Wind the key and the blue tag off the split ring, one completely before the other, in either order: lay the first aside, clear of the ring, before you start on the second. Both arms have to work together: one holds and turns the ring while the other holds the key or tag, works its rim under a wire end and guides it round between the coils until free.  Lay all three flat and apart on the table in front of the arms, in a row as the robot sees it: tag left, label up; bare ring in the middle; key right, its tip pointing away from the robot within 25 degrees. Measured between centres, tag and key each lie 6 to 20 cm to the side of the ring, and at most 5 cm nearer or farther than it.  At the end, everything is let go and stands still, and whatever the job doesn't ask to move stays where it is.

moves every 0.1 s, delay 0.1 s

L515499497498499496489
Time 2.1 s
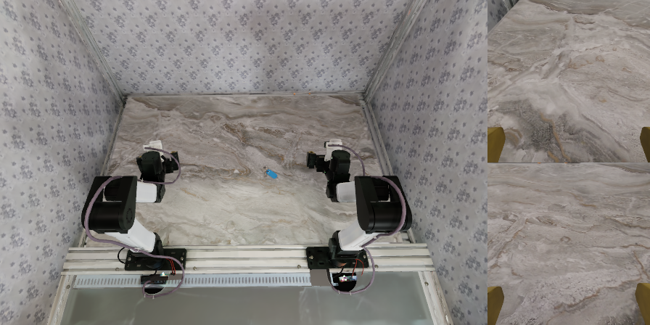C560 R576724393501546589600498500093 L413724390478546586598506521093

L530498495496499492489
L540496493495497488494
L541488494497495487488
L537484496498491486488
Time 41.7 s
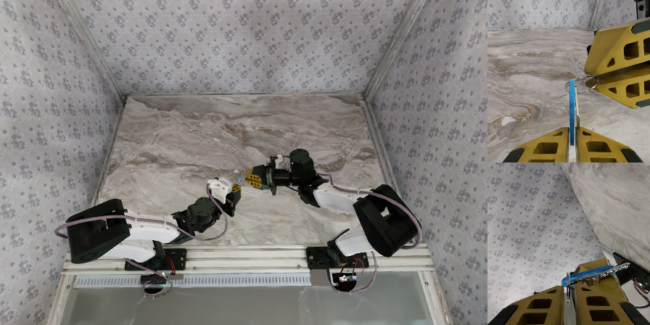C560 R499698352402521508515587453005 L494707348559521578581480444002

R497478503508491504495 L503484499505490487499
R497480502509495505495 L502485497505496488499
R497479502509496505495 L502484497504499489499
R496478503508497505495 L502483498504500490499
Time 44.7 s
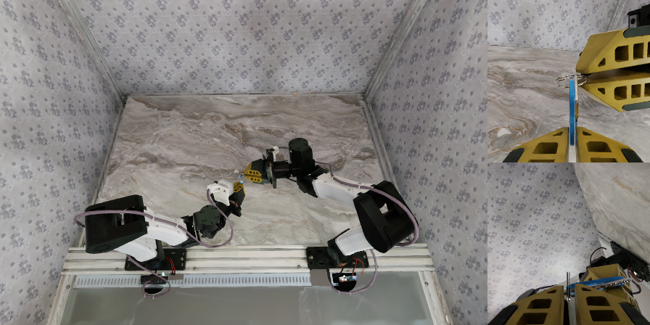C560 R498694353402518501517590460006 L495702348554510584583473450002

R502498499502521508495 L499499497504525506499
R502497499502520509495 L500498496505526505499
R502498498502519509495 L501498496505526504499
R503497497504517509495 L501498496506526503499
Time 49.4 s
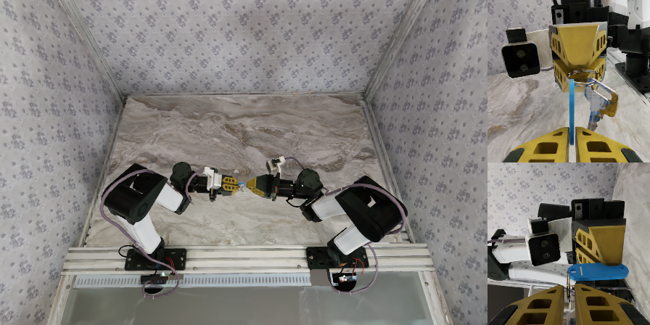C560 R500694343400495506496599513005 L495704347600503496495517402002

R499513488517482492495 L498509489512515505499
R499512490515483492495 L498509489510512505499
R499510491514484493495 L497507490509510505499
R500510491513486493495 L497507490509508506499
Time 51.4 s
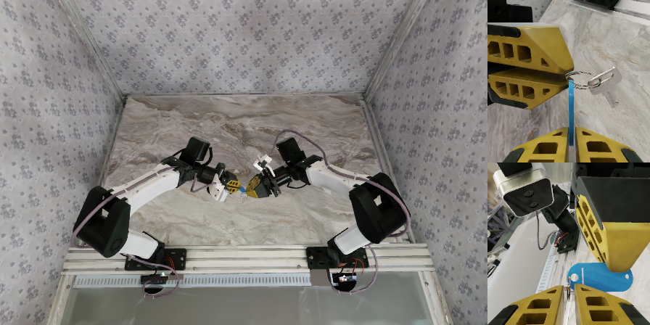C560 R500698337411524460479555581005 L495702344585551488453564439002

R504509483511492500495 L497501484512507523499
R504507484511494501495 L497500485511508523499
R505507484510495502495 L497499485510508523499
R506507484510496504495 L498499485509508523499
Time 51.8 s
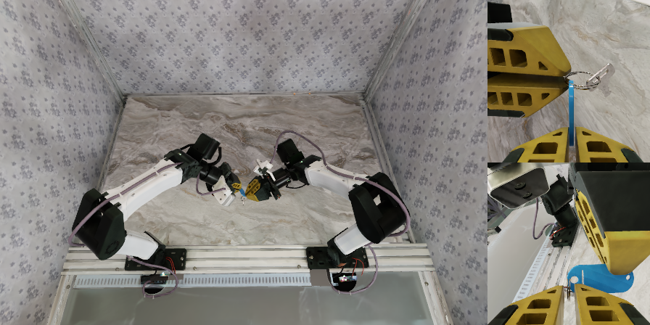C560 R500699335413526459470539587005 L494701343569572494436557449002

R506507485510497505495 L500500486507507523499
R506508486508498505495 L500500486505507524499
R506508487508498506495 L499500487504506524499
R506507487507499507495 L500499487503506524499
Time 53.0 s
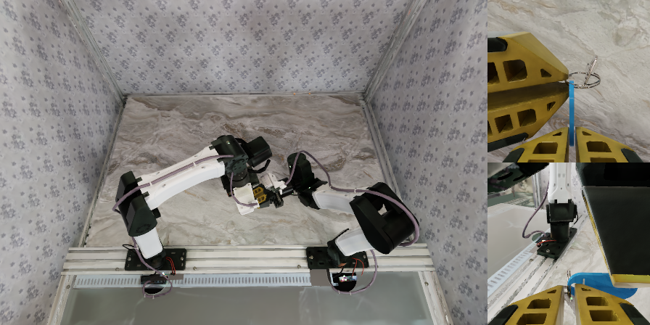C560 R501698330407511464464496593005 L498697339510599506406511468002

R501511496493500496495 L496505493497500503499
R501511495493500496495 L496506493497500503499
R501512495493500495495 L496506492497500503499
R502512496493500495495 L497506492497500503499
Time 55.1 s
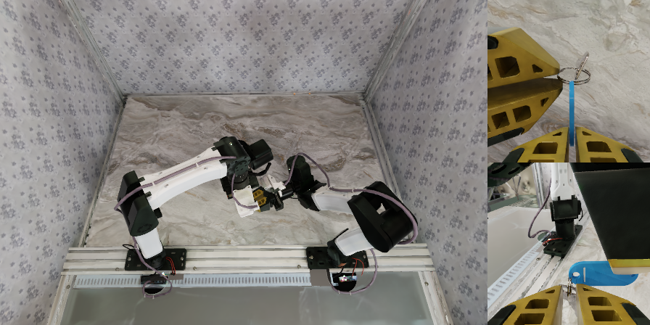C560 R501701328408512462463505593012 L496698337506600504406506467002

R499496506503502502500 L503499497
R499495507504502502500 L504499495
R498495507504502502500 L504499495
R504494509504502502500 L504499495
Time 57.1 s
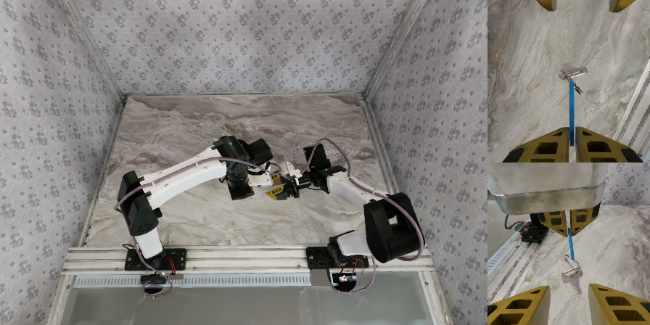C560 R514698341404519480481504598025 L496698337506600502536499407002

R495498518502512494500 L501499502495421497499
R488500514502509496500 L501499502496429497499
R482503510502506497500 L501499502497439498499
R480504507502505498500 L500499503497450498499
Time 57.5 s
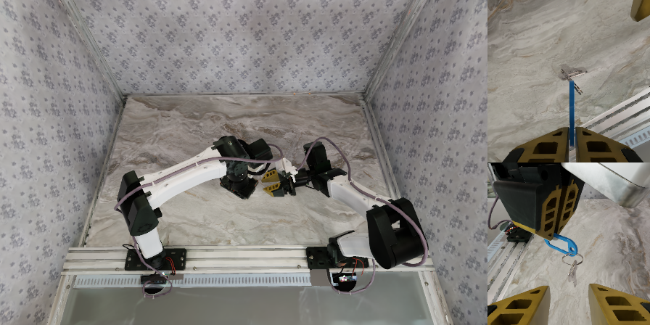C560 R512698344404524487488505599025 L496698337507600501588494453002

R482503509502505499500 L500499503498462499499
R485505510501505499500 L500499503499471499499
R487506510501505499500 L500499503500478500499
R488506509501505499500 L500499503501482500499
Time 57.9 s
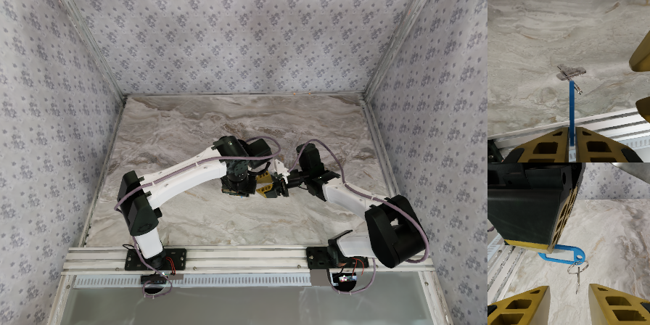C560 R507698343404524487488504599025 L496698336508600501599492487002

R489506509502505499500 L500499503501484500499
R490506509502504499500 L500499503501486500499
R490506508502504499500 L499499504501486500499
R492505508501504499500 L499499504502489500499
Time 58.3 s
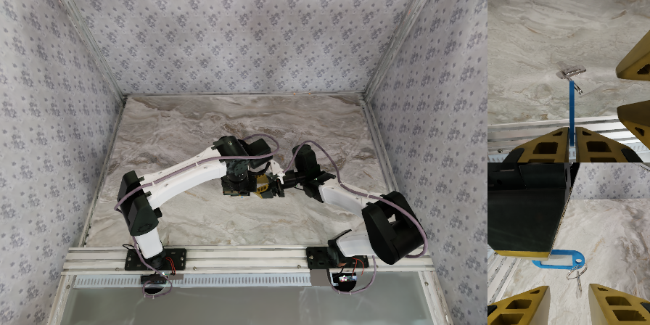C560 R504699343404525488488504599025 L496698336508600501600492501002

R495504508501504499500 L499499504502493500499
R497504508501504499500 L500499503502495500499
R498504508502504499500 L500499503502497500499
R498504507502503499500 L500499503502497500499
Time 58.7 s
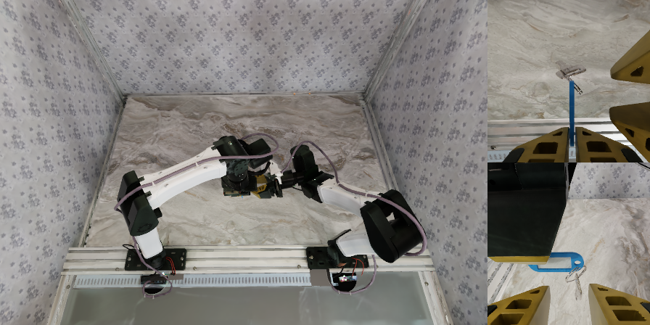C560 R503699344404525488489504599025 L496698336508600501599492506002

R498504507502503499500 L499499504502497500499
R498503506 L500499503
R499502504 L500499503
R499500502 L500499502
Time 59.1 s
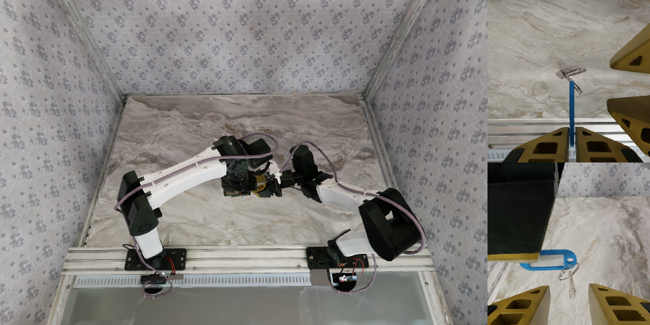C560 R502700345404526491491503600025 L496698336508600501599492508002

L500499502
L500499502
L500499503
L500499503
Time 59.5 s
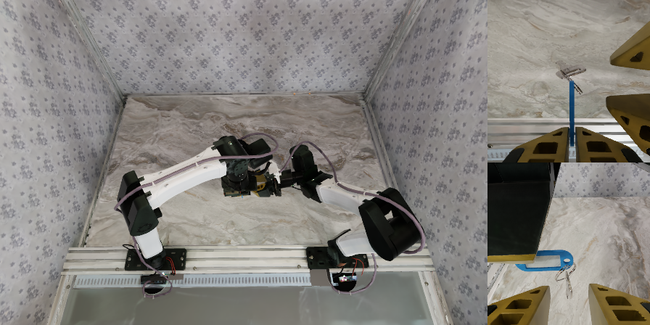C560 R502700346404526492492502600025 L496698336508600501599492509002

L500499502
hold
hold
hold
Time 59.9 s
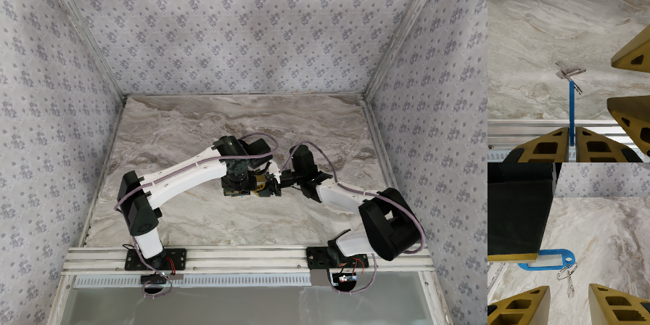C560 R502700346404526492492502600025 L496698337507600502599492509002

hold
R497500501499500500508
R494499502499500500508
R494499502500500500505
R493497503
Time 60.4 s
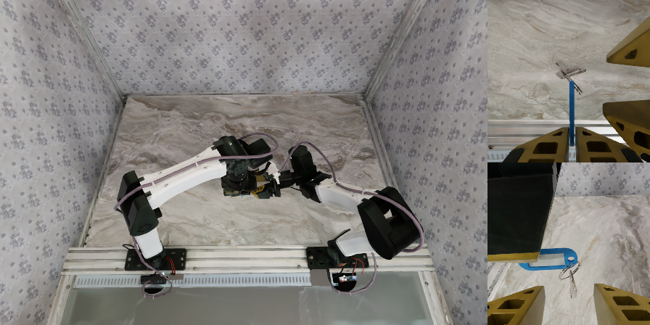C560 R501701345404527491491504600033 L496698337507600502599492509002

R492496504
R492496505
R492496505
R491496506502501502500
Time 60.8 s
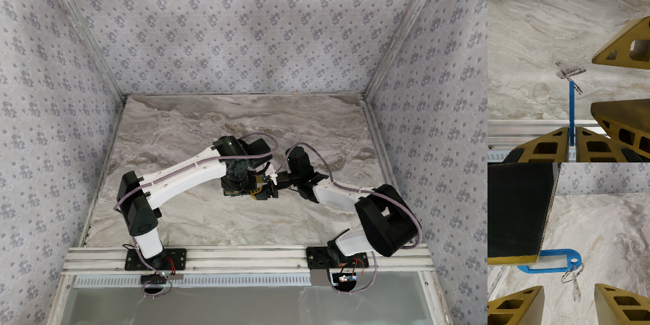C560 R499702344404527490491505599034 L496698337508600502599492509002

R491495505503501502500
R494494506503501502500
R496493506503501502500
R498493506503501501500
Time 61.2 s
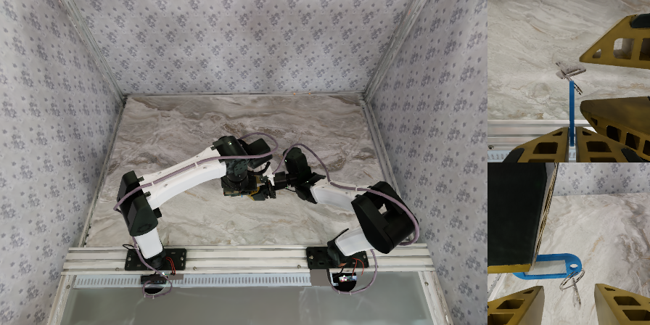C560 R498703344404527490491505599034 L496698337508600502599492509002

R498494505
R498494505
R498494505
R498494504
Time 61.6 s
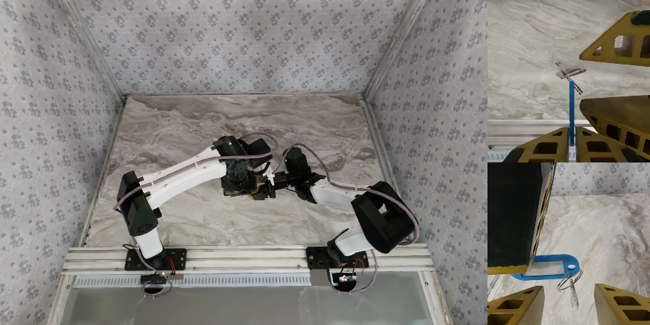C560 R497703345404527490491505600034 L496698337508600502599492509002

R498494503
R499496502
R500498501
L501502499
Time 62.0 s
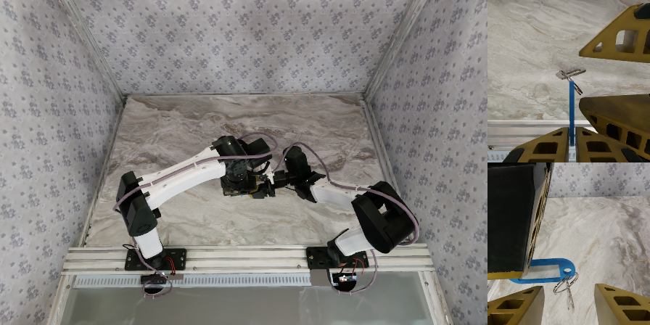C560 R497701346404526491492503600034 L496698337508600503599492509002

L501502499
L501502499
L501502500
L501502500
L501502499
L501502499
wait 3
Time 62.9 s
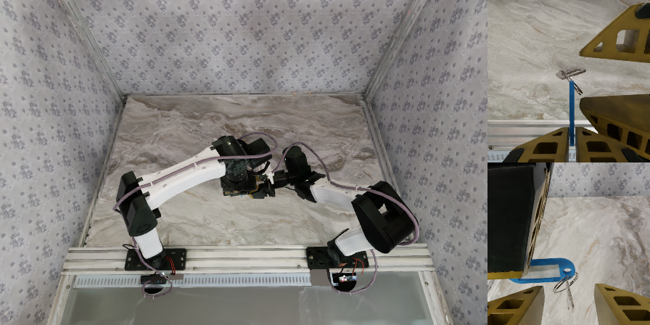C560 R497701346404527491492503600034 L495698337508600503599492509002

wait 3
R500498501500500505493
R500498501499500509493
R500499500499500510490
R502506496496499508493
R504507495496499505491
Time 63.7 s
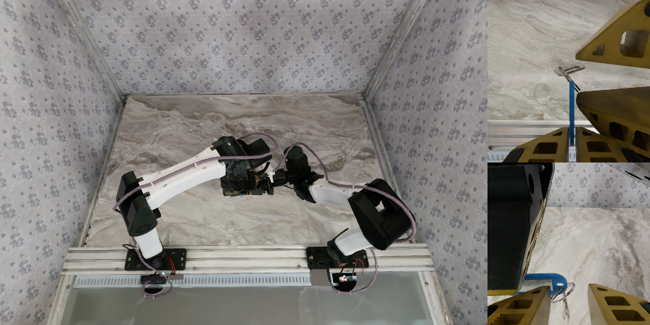C560 R496699347402520492491500600023 L495698337507600503599492509002

R505506496496500503494
R505507496496500501492
R506510494495500500495
R506510494495500499495
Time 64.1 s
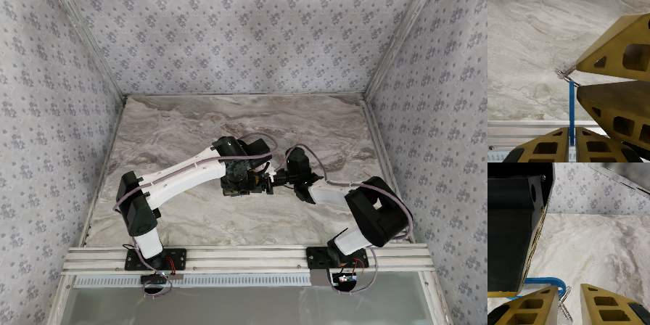C560 R496698347402516492491499600012 L495698337507600503599492509002

R506511494495500499500
R505510495496499499500
R503507496497499500500 L500498501
R501504497 L500498501
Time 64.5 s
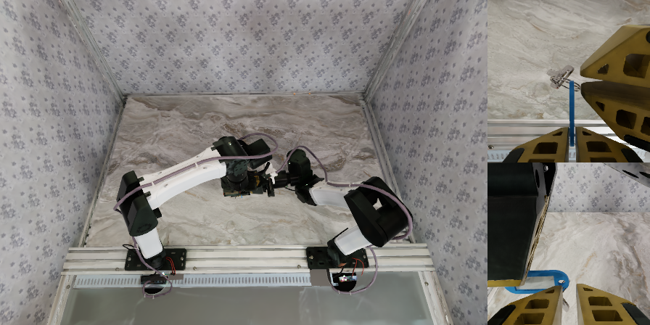C560 R497700346402516492492501600008 L496699336508600502599492509002

R500503498 L500498501
L501498501
L501498501
L501498501
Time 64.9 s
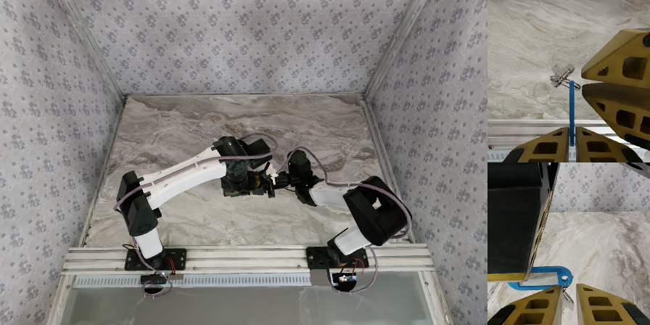C560 R497700346402516491491503600008 L496699336508600502599492509002

L501498502
L501498501
hold
hold
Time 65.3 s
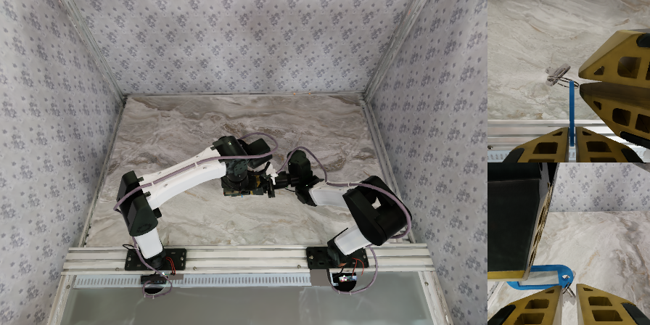C560 R497701346402516491491503600008 L496698337508600502599492509002

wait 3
R501500501
R502500502
R503500503
R503499504
R504499505
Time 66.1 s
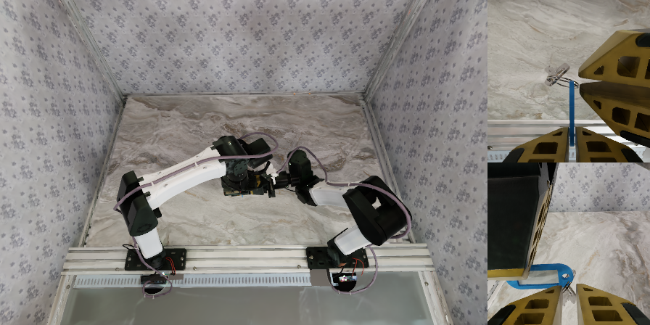C560 R497700346402516491491503600008 L496698337508600502599491509002

R505499504
R506499503500500499514
R507499501500500499514
R506499500500500499508
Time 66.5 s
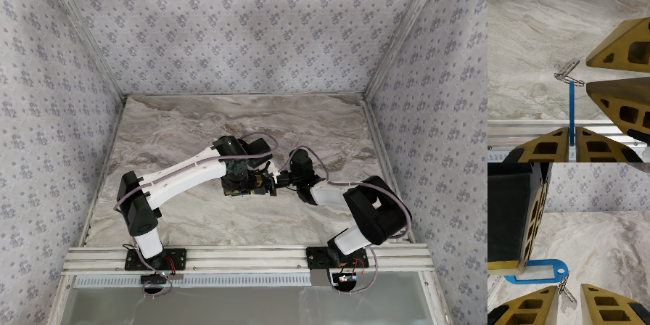C560 R499700347402515491492503600017 L496698337509600502599491509002

R504498499
R503498498
R503498498
R503498498
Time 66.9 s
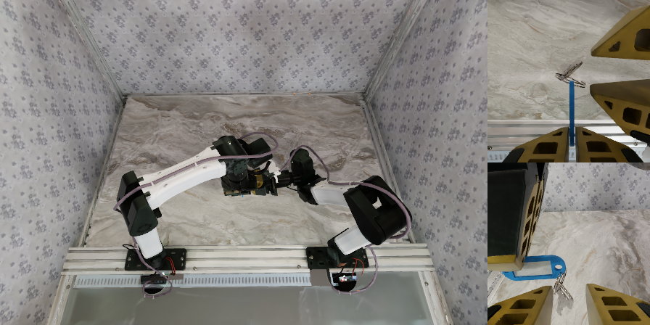C560 R499701347402516491492504600022 L496698337509600502599491509002

R503498498
R502497499
R501496499
R501497499
